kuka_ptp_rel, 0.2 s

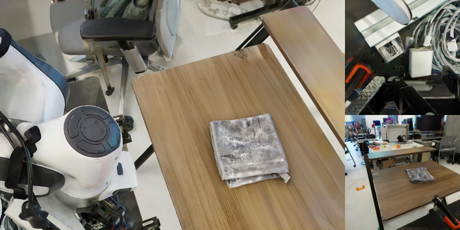R joints -18 -9 2 -174 1 148 -60, 212 -60 152, -27 8 -96, -65 72 24, 57. Camera 337 -319 862, 15 50 -85, 96 -29 0

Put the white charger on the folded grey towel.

PTP_REL {A1 0.03, A2 2.85, A3 0.06, A4 -0.12, A5 -0.04, A6 2.97, A7 0.11}
GRIP(57.4)
